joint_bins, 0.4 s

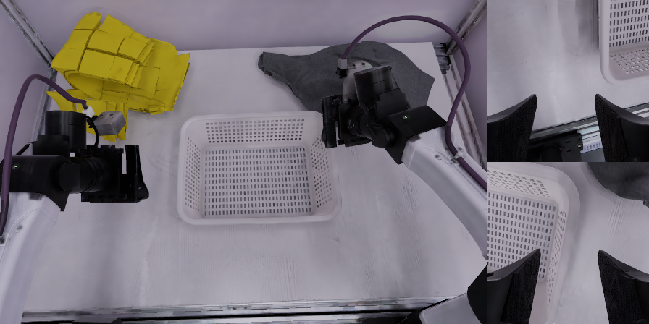R joints 17 98 79 -34 0 8, 405 -175 155, 58 18 -80, 19 -98 -9, 63. L joints -3 78 71 -59 12 -1, 276 258 184, 38 -24 -89, -11 -97 22, 63. Camera 35 32 856, 40 0 -92, -3 -100 -1

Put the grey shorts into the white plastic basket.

132 159 164 121 145 95 187 162 85 107 123 135 176 185
